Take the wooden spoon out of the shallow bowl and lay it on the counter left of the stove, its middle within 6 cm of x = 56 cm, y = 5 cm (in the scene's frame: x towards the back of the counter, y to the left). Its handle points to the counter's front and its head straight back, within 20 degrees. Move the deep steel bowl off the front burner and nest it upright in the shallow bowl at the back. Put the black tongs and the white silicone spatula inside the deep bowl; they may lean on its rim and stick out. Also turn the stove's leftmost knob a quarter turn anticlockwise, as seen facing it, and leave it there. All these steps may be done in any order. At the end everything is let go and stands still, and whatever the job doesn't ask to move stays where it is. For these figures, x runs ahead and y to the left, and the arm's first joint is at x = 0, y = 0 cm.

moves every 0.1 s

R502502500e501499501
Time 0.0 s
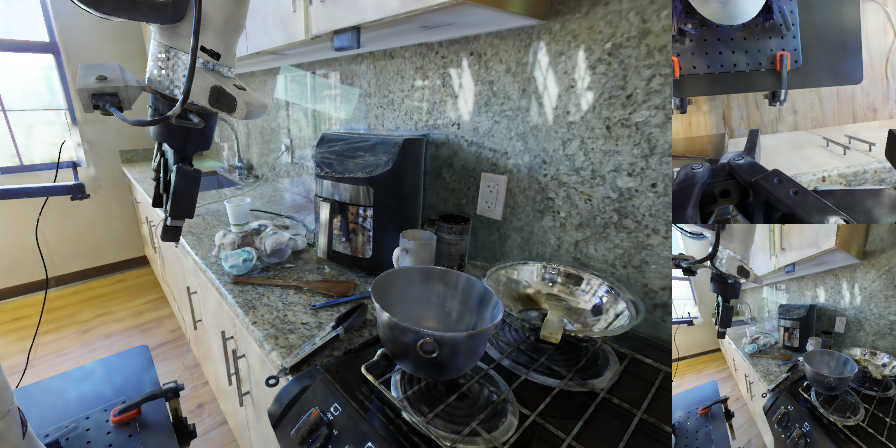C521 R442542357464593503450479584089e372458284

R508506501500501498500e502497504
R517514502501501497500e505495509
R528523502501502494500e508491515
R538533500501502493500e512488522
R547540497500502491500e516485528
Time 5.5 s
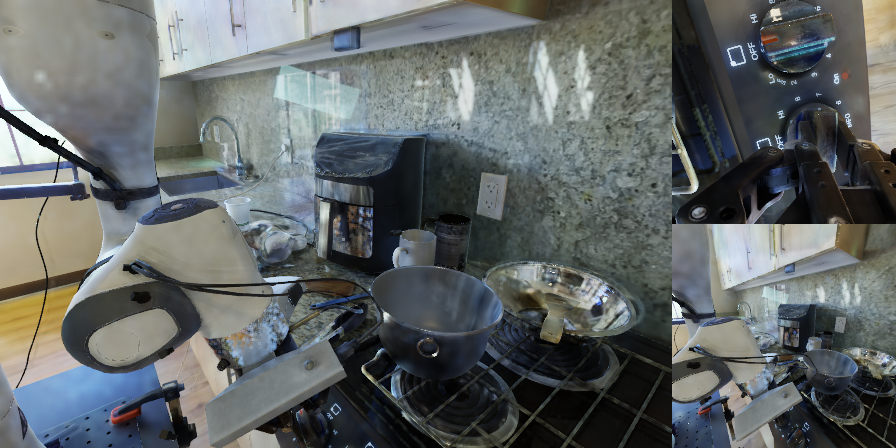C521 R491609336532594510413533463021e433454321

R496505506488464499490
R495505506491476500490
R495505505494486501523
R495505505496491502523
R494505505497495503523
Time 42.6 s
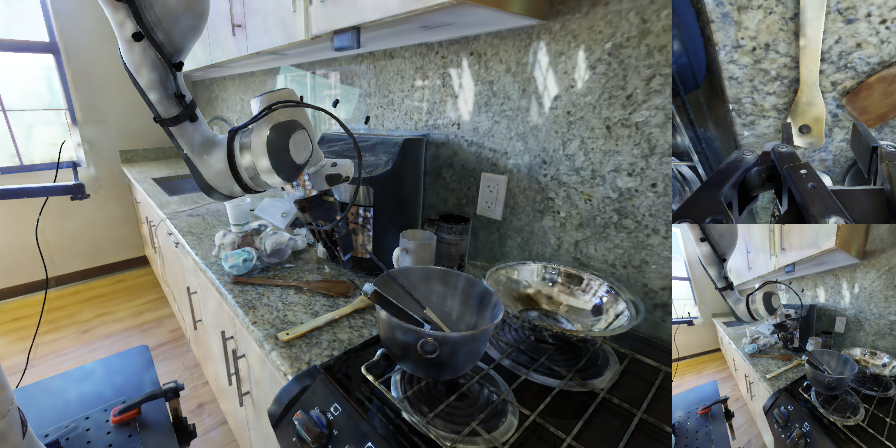C521 R503580409530595512446506584046e425452329

R518419494495504514500
R531422480497506515500
R541431467500508515500
R551455451503509514500
R557475440506510513500
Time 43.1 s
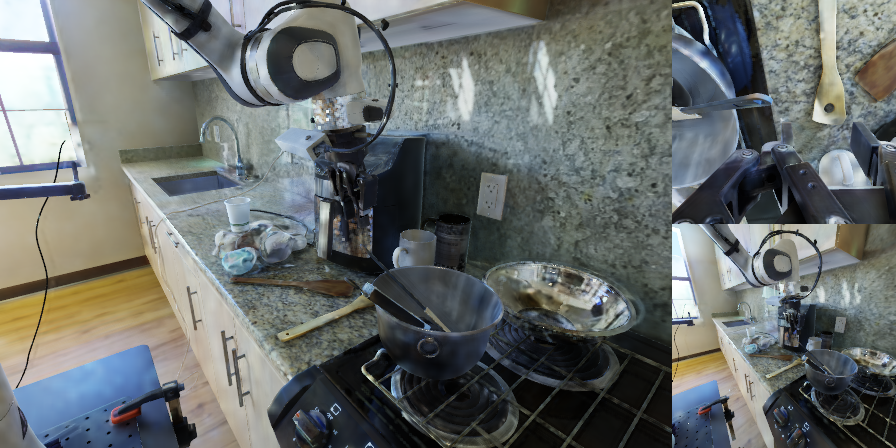C521 R512555397513599508456498590046e416449323

R559490435507510512500
R559496433507510512500
R556499433508510511500
R555501433509510510500
R552506431509510509500
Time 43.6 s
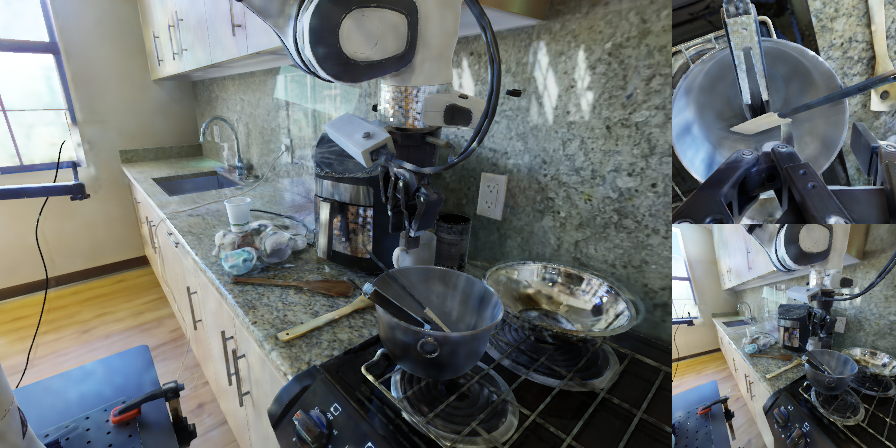C521 R528553368501599517471484594046e420449318

R549510428509510508500
R544515429509509507500
R540517430509508506500
R534516443507506504500
R530514455506505503500
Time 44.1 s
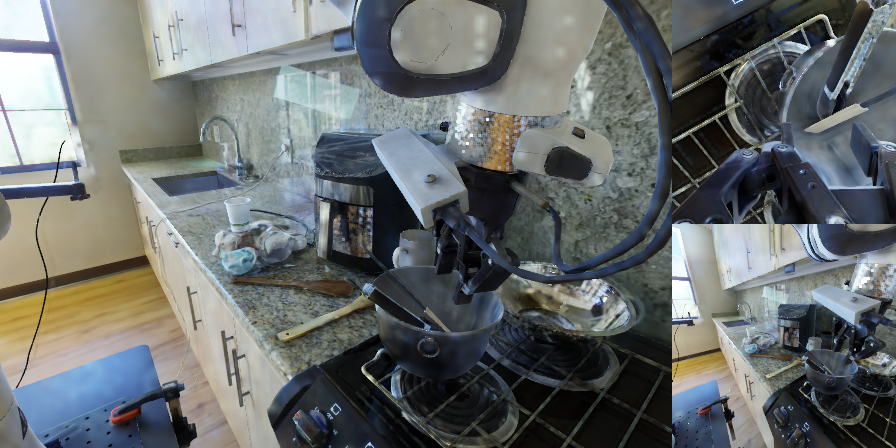C521 R537557341496596527484473595046e427451314

R524509476503503502500
R519505489
R517502497
R515501499
R515501499
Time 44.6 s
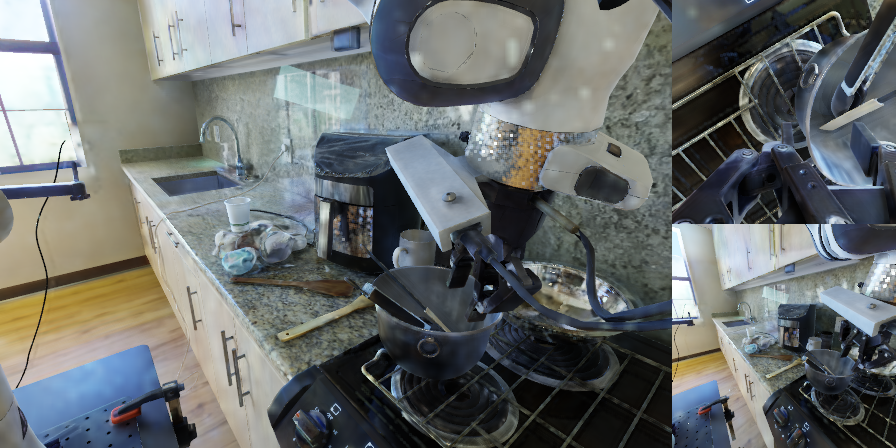C521 R539558337495596529486471595046e430452313

R515502499
R513502498
R510503498
R506502498
R502501499
